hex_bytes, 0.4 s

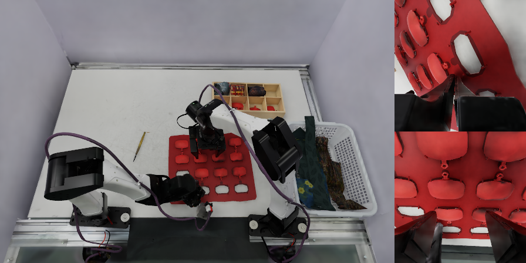R 49 891 424, -2 100 6, 100 1 10, 65. L 9 927 323, 64 70 31, -41 65 -63, 0. Camera 944, 1 86 51, 100 -1 0

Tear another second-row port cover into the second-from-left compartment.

72F77C87B8077CA7FD31A801800806800800800FFF
